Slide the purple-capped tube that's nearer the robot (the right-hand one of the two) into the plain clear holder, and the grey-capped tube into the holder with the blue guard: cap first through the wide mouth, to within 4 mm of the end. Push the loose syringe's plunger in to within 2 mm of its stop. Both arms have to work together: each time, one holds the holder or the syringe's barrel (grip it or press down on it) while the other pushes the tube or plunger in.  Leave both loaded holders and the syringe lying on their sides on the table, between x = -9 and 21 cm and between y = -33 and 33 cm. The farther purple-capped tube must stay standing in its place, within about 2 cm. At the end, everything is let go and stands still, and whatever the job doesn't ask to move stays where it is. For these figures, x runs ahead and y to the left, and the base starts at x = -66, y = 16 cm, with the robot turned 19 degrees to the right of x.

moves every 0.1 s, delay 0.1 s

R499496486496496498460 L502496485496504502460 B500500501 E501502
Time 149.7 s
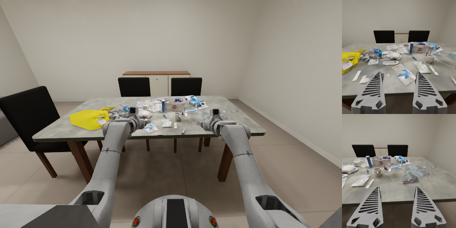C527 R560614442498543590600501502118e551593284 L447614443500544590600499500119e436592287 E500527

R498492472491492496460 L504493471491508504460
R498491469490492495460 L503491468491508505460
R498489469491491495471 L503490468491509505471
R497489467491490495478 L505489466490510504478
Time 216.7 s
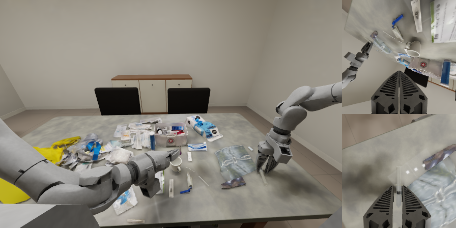C527 R618641364501600499404501529030e625516298 L510601362560534573421539547000e399521311 E500527

hold
hold
hold
R500500500500500500492
R500500500500500500492
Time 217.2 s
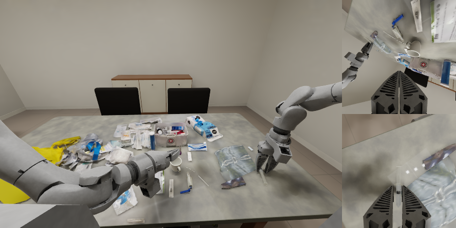C527 R618641365501600499404501529026e625516298 L510601362560534573421539547000e399521311 E500527

R500500500500500500484
R500500500500500500486
R500500500500500500489
R500500500500500500490
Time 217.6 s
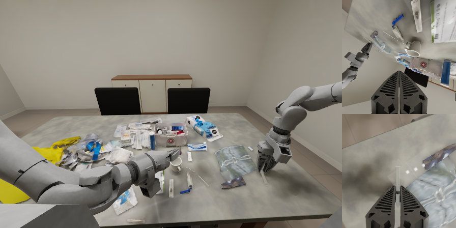C527 R618641365501600499404501529015e625516298 L510601362560534573421539547000e399521311 E500527

R500500500500500500494
R500500500500500500494
R496485500500501500494 L500500485
R492471500499501501490 L500499471
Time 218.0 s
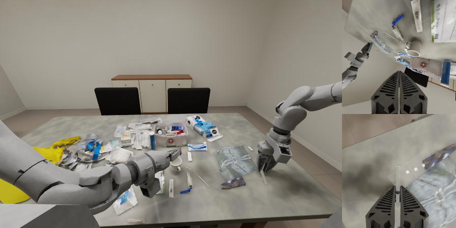C527 R618640365501600499405502530015e625515298 L510600360560533573421539548000e398522309 E500527

R491469500 L497503470e482518479
R483477499499502502490 L499504479e482518478
R472481499499504503490 L499506485
R473485500499503503490 L500507488
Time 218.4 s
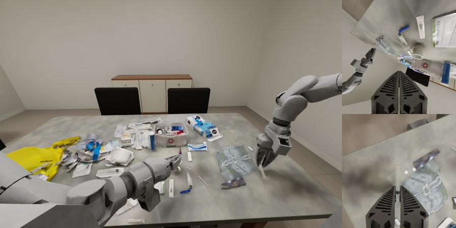C527 R612631365498600498405499532015e625511298 L511600351560533572421539548000e394527305 E500527

R472489500498503503490e499499501 L502506494
R468492499498505504490e499500502 L503505499e494509491
R463495497498505505490 L503505501e493509490
R479497497498503502490 L499507499
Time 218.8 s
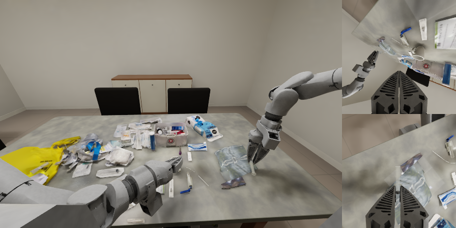C527 R597626365492600496408494539015e624509299 L512601350560533573421539548000e393531304 E500527

R479496499498503502490 L499505499
R471494499498504503490 L499503500
R464494498498504504490 L498503500
R478495499499502502490 L498503500e495502493
